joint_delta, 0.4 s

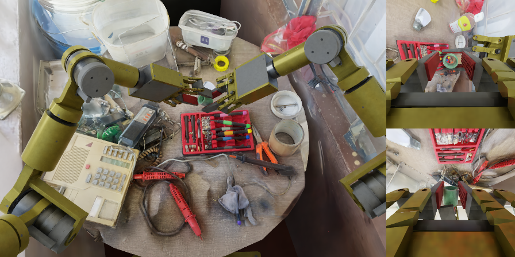R joints -45 94 -125 71 59 -80 -49, 553 -34 166, 0 71 -70, -100 0 0, 27. L joints -126 -105 122 -85 -34 83 -50, 558 -13 189, 18 -69 -69, 0 -71 71, 42. Camera 70 18 981, 45 -1 -89, -2 -100 0

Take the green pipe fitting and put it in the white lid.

R500500500500500500500490 L478546498440451541465502
